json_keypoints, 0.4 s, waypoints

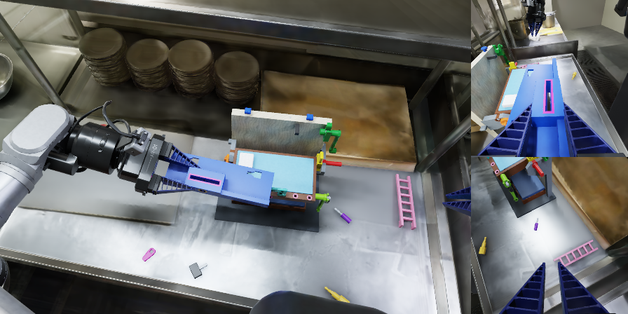R 446 -335 217, 26 56 -79, 91 -42 0, 20. L 379 194 253, -1 -97 -25, -99 4 -11, 42. Camera 95 54 851, 50 10 -86, 19 -98 0
{"right": {"points": [415.6, -402.5, 311.3, 428.3, -326.9, 216.8, 464.7, -343.8, 216.7]}, "left": {"points": [379.9, 310.2, 283.8, 347.8, 195.3, 250.2, 409.4, 192.9, 256.8]}}

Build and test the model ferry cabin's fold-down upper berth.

{"right": {"points": [415.7, -402.4, 311.4, 428.0, -326.7, 216.9, 464.9, -343.7, 216.8]}, "left": {"points": [459.4, 262.9, 400.4, 456.2, 145.2, 375.0, 476.2, 146.4, 375.1]}}
